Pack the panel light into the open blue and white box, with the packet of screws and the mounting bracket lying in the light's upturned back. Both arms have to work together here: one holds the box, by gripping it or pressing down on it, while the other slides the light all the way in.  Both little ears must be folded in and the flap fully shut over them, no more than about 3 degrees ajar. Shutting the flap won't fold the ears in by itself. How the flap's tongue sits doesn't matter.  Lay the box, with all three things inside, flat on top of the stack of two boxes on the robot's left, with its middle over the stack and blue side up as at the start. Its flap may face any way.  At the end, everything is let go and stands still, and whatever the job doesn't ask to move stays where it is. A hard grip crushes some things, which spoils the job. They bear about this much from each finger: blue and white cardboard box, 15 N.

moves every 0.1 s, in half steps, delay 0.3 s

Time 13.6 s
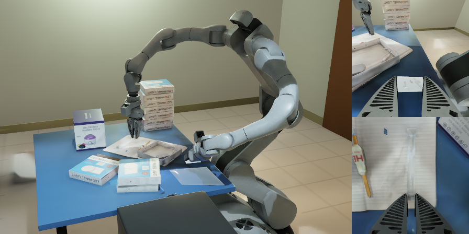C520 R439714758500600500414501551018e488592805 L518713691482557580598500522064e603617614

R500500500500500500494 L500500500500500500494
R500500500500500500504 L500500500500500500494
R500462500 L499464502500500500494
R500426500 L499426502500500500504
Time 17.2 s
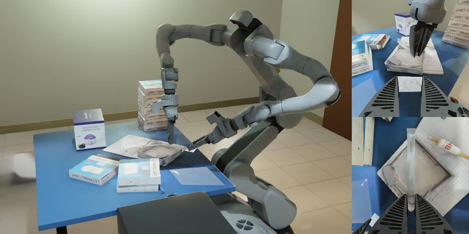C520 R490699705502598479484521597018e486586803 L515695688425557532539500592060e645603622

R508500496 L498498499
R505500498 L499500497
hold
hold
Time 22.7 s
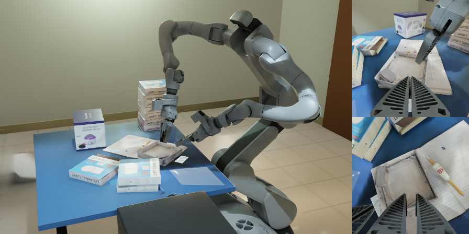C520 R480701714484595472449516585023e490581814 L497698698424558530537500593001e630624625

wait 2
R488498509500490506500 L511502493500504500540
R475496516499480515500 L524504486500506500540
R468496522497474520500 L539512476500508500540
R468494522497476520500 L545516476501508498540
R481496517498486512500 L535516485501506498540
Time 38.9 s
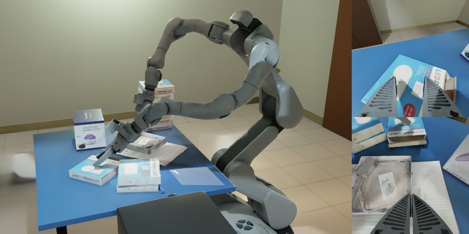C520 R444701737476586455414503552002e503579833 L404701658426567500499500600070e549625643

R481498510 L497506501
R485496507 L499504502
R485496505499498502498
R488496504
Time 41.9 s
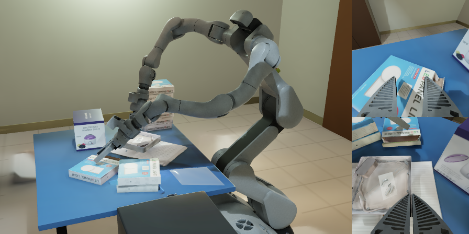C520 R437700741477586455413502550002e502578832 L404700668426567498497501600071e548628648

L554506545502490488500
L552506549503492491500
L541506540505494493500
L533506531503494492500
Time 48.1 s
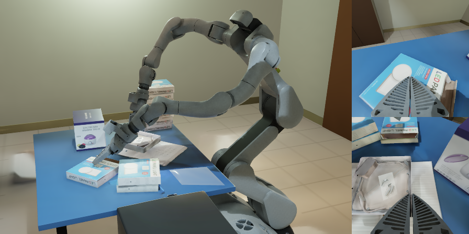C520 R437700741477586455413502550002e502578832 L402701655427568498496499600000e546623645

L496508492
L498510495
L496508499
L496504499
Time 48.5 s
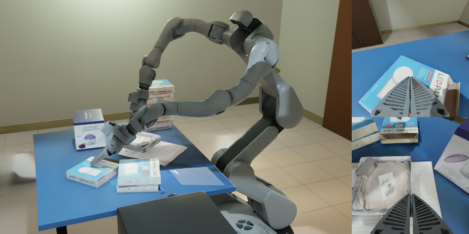C520 R437700741477586455413502550002e502578832 L400702653426567499498499600000e545621644

L496504499
L496504499
L498504499
L500504500
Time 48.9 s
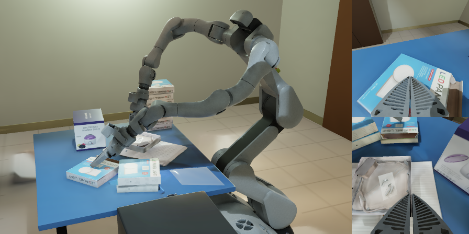C520 R437700741477586455413502550002e502578832 L400704653426567499498499600000e544621645

hold
hold
hold
hold
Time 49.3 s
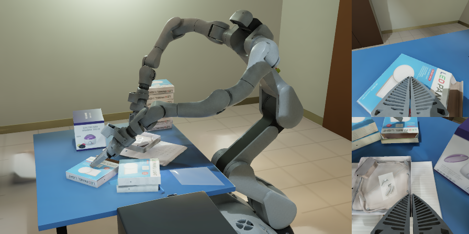C520 R437700741477586455413502550002e502578832 L399704653425567499498499600000e544621645

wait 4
L502504505
L503504510
L506504519
L509506529
L506508530
L506508530
L509508533
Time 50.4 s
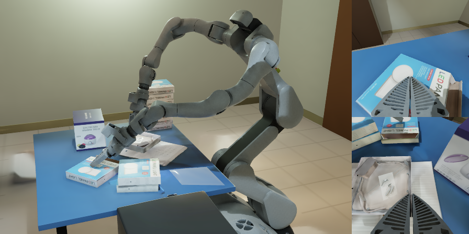C520 R437700741477586455413502550002e502578832 L399704655425566498498500600000e544622646

L511508534
L511508534
L511508534
L510508531
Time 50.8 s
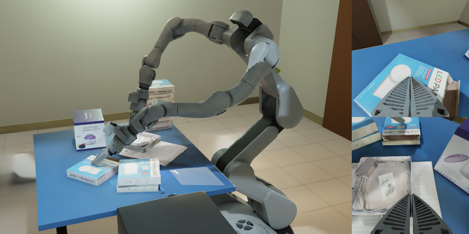C520 R437700741477586455413502550002e502578832 L400704660425566498498501600000e545624648

L509508527
L510508525
L508510518
L507510515
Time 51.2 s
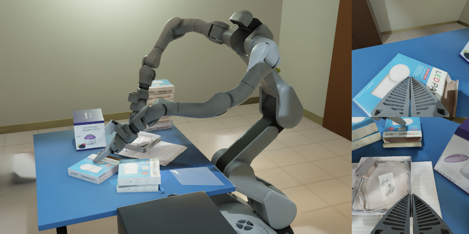C520 R437700741477586455413502550002e502578832 L400704664425566498498501600000e545626649

L507510515
L508510518
L510510521
L510510521
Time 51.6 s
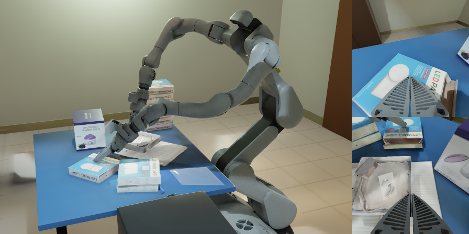C520 R437700741477586455413502550002e502578832 L401704666425566498498501600000e546626650

L509510516
L509510512
L507510509
L507510509
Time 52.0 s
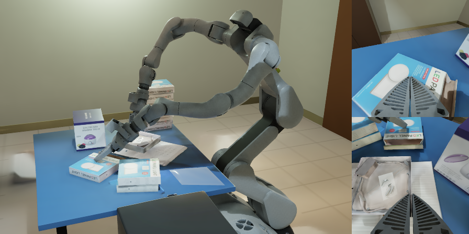C520 R437700741477586455413502550002e502578832 L401704668425566498498501600000e546627651

L500500500500500500500
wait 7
L503484503
L505468504
L531474514502492494500
L559492526502486490500
L560504539503490491500
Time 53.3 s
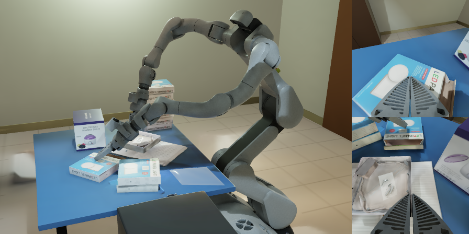C520 R437700741477586455413502550002e502578832 L401702669425566498498501600000e546628651

L561508542505490493500
L560508535503488492500
L556510540503490491500
L543506533505492493500
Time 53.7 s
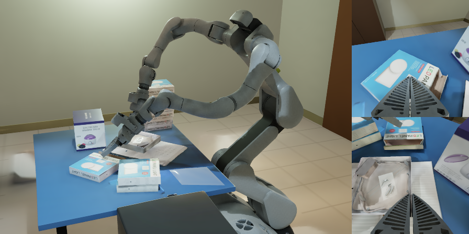C520 R437700741477586455413502550002e502578832 L410699672428569492490501599000e551634654

L535504528504494495500
L530504522501494496500
L525502520501494496500
L520502516
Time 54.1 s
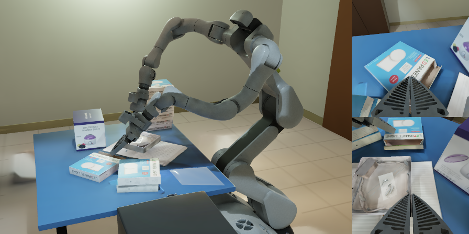C520 R437700741477586455413502550002e502578832 L420700676432573487482501598000e555640661

L515502512503498497500
L514502509
L512500509501498498500
L512500509
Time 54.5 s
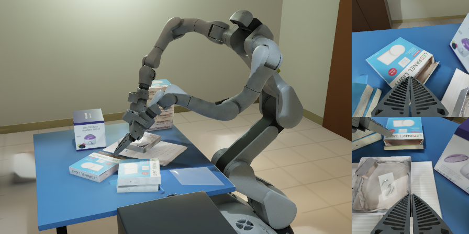C520 R437700741477586455413502550002e502578832 L424701679434574485479501598000e557642665

L512500509503498499500e504502499
L512502507503496499500
L506500500
hold
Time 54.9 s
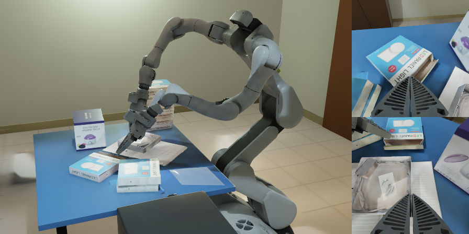C520 R437700741477586455413502550002e502578832 L426701681436575485478500598000e558643667

hold
hold
hold
hold
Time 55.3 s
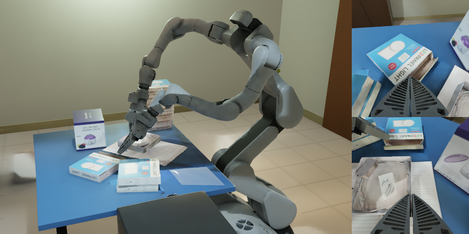C520 R437700741477586455413502550002e502578832 L427701681436575484477500597000e559643667

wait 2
L498520499
L498538499
L504540495
L504526489
L508514484
L513510477
L509506465
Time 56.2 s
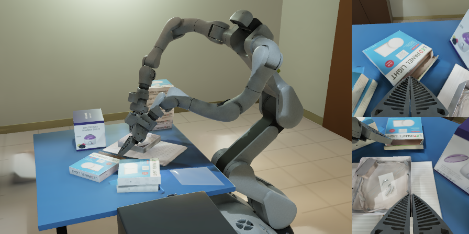C520 R437700741477586455413502550002e502578832 L427706682436575485476499597000e559643666

L503504456
L498502454
L494502453
L492502457
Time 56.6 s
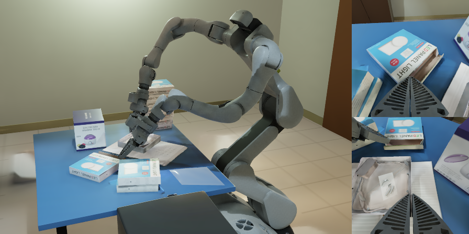C520 R437700741477586455413502550002e502578832 L428707677436575485476499597000e561644664

L493502461
L494504464
L495504466
L499498474
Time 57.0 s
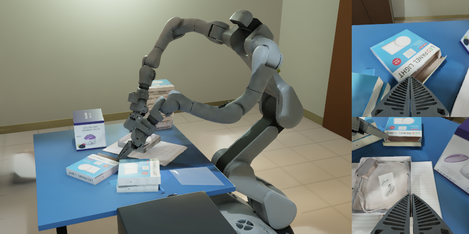C520 R437700741477586455413502550002e502578832 L426707670435575485476499597000e561643659

L502494484
L504476495e494492487
L501458498e491490488
L481464489497506503500
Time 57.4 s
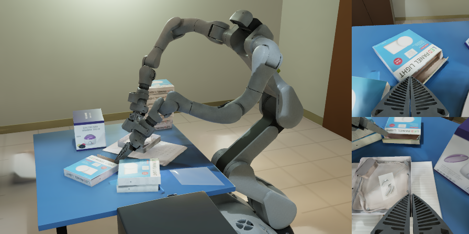C520 R437700741477586455413502550002e502578832 L426707666436575485476499597000e560641657

L464482487497510503500
L444494478498512506500
L429494468497512509500
L430494459495512509500
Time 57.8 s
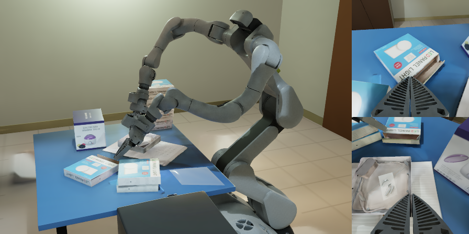C520 R437700741477586455413502550002e502578832 L424701666435575487479499598000e558639654

L430492459495512509500
L431492462495512509500
L438492465495510507500
L453490470498506506500
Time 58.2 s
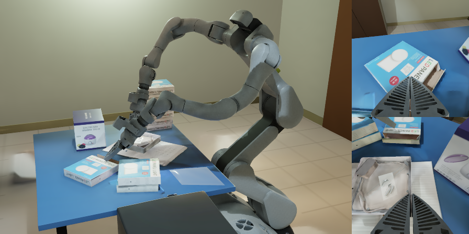C520 R437700741477586455413502550002e502578832 L412702664430572494489498599000e552631648

L463490474498504506500
L469496480497506503500
L472498483497506503500
L475492487
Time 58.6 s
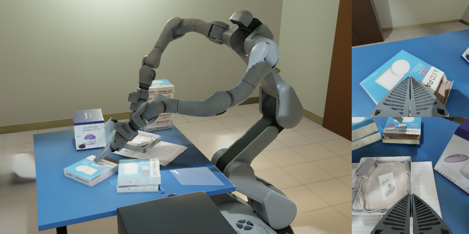C520 R437700741477586455413502550002e502578832 L402701660427568498496498600000e545623646

L486500491
L491506495
L497510497
L497508497
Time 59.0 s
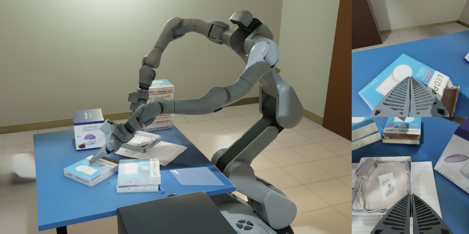C520 R437700741477586455413502550002e502578832 L397702658426567499498499600000e541618646

L498504495
L498502495
L498502495
L499502497
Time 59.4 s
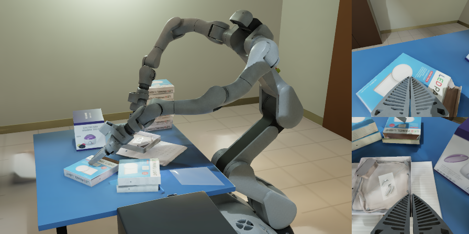C520 R437700741477586455413502550002e502578832 L397704658426567499498499600000e540618647

L499502496
L499504496
L499506496
L499504496
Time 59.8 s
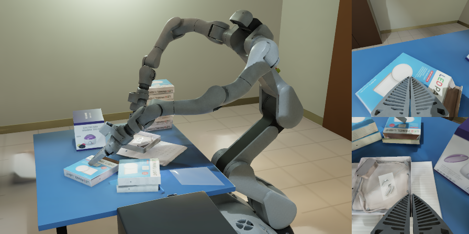C520 R437700741477586455413502550002e502578832 L396704658426567499498499600000e540617648

L501504496
L503504497
L504504495
L504504495
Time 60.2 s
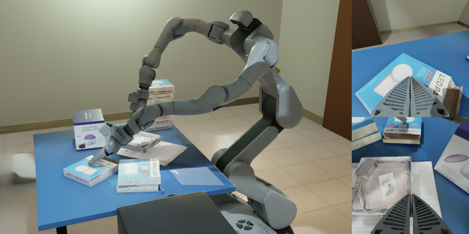C520 R437700741477586455413502550002e502578832 L396704658425567499498499600000e540617648

L504504495
L503504497
L501504496
L501504496
R478500479498498499498 L501502496
R458500457 L501502496
R460502453 L501502496
R467508456500496500498 L501502496
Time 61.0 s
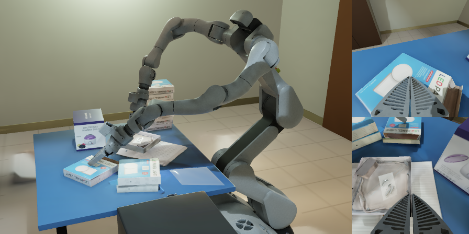C520 R436700740477586455413503550002e501578831 L396704658425567500499499600000e539617648

R458506451 L501502496
R453504442498496499498
R475508463e482522468 L501502496
R477508464e485526467 L501502496
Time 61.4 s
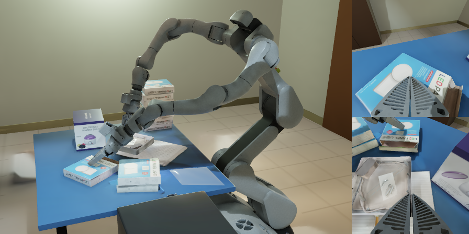C520 R427699732477586454413502549002e495579823 L396704658425567500499499600000e539617648

R469514461501498498498
R465512455
R480512456 L501502496
R489512460501498498498
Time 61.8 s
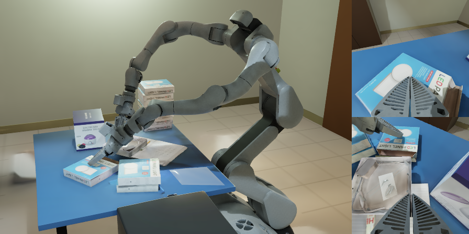C520 R419699723477585453412503547002e490582814 L396704658425567500499499600000e539617648

R497524473
R497532484503500497498 L501502496
R499526497
R496514505 L501502496
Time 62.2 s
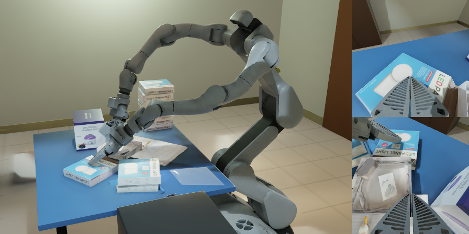C520 R414700715478585453411503546002e487585806 L396704658425567500499499600000e539617648

R489512519503504499498
R481510529503506499498
R493510519503510497498
R506510507503512497498 L501502496
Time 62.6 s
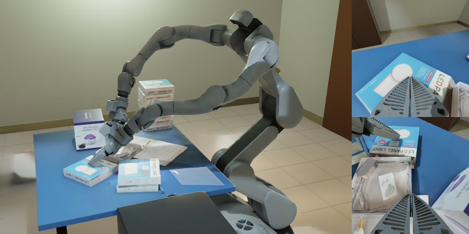C520 R412704715479586454412503547002e486587802 L396704658425567500499499600000e539617648

R514510497501512498498e504510508
R516506491501510498498e504512508 L501502496
R518512496501512498498
R518512496501512498498 L501502496
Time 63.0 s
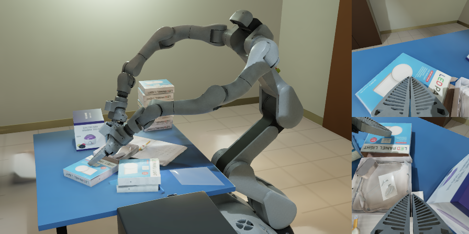C520 R410704718476587457415503553002e486588802 L396704658425567500499499600000e539617648

R520510492501512498498
R519510490501512496498 L501502496
R512512490501502496498 L501502496
R502512488503492499498 L501502496
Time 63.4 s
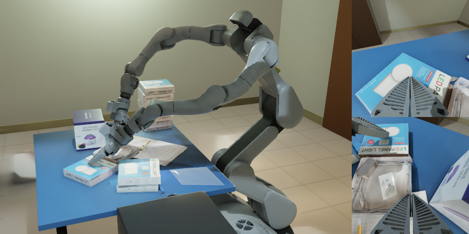C520 R412705717473587459420503560002e487589803 L396704658425567500499499600000e539617648

R498512487503488499498 L501502496
R498512487503488499498 L501502496
R495512485503492499498 L501502496
R491512484 L501502496
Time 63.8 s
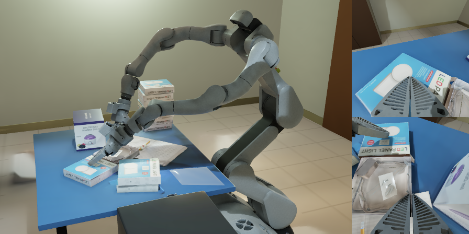C520 R413706714474588460420503560002e486590801 L396704658425567500499500600000e539617648

R490510479500496500498 L503502497
R487508476 L503502497
R483506466499498502498 L501504498
R478506460 L501504498
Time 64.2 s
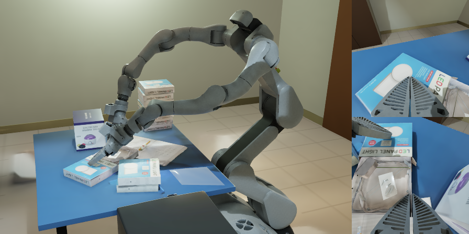C520 R411707711476588459417503556002e485591796 L396704658425567499499500600000e539617648

R479508454497500501498
R480508455
R489508466499502502498
R491508471
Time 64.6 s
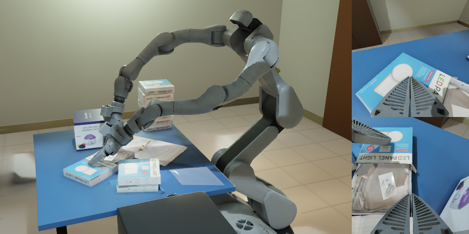C520 R406707705475587459417503556002e485594788 L396704658425567499499500600000e539617648

R493508474
R492506476498502499498
R495506479
R498506482
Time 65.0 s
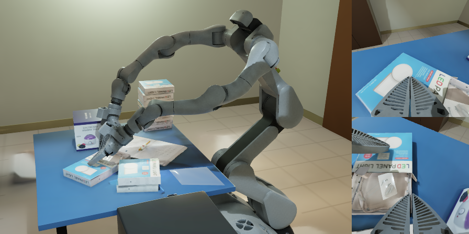C520 R402708699473587458418502557002e486598780 L396704658425567499499500600000e539617648

R501506485
R500504487
R498504487
R498504487
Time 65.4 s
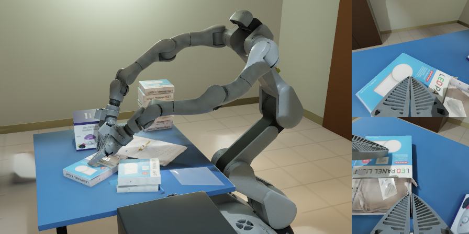C520 R401708696473587458418502557002e487601775 L396704658425567499499500600000e539617648

R498506487500502500498
R502504490
R505504493
R503504497
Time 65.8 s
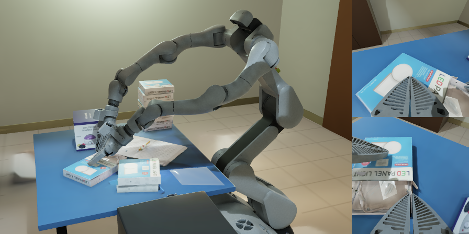C520 R400708694473587458418502558002e488603771 L396704658425567499499500600000e539617648

R503504497
R503504497
R505504498
R505504498
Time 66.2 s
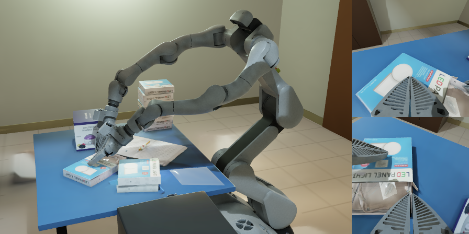C520 R399708693472587458419502558002e489604769 L396704657425567499499500600000e539617648

hold
hold
hold
L502472501
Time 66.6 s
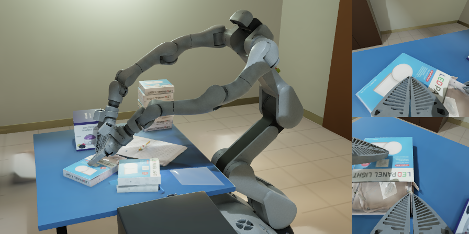C520 R400708693473587458419502558002e489604769 L396704657425567499499500600000e539617648

L502442501
L499432504
R500472500497500501498 L499420504
R500442500 L499400504
R491416501497498503498 L497384503
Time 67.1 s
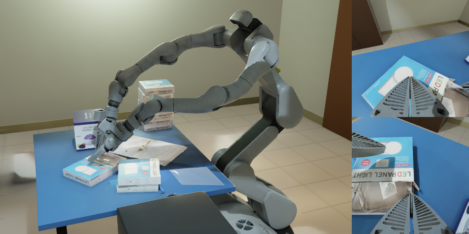C520 R400708693473587458419502558002e489603770 L396698657426567498499501600000e541617646

R487410502496500505498 L497380503
R491412501496500505498 L519408494501502504500
R493412502 L542434485500502506500
R501430496497498503498 L562480476
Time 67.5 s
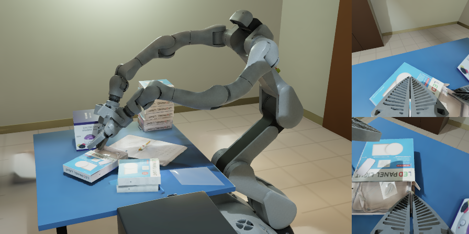C520 R401699693473586457418503557002e485595777 L397680657426568498498500600000e542616642

R510448489497494503498e497482525 L570504477501502503500
R515466488497492501498e499492519 L563512480
R530488488500488500498 L563512478501500503500
R550502480502482501498 L568508478501500504500
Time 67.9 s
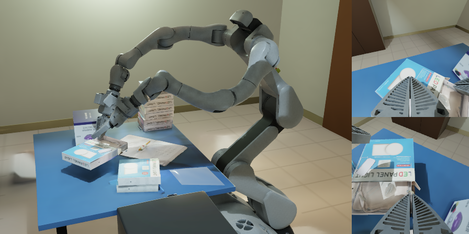C520 R402686691472584454417503556002e483587783 L405669653424565499499501600000e549619636

R546498472499482502498 L563512480
R544496472499482502498 L563514480501500503500e570512466
R547498470501482503498 L565508479501500504500e578508462
R544496473502482501498 L560506471
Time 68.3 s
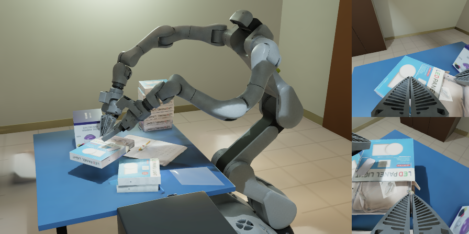C520 R410684687476584451412503548002e483585786 L417670648423563499499500600000e562627631

R544498472500482500498 L562508476501500504500
R550498469499480502498e500504500 L565506479
R547500470499482502498 L561510484501502503500
R550504474500484500498 L559510485501502503500e575486474
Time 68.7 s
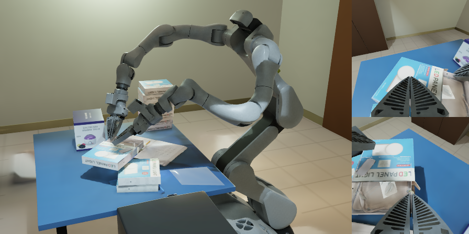C520 R419684682482584449407503538002e483584786 L429671643421562498498501600000e576629626

R547506477502484501498 L559508485502502505500e575482474
R546502474500482500498 L553504477
R528500482500488500498 L539508493
R520498486499490502498 L530504498
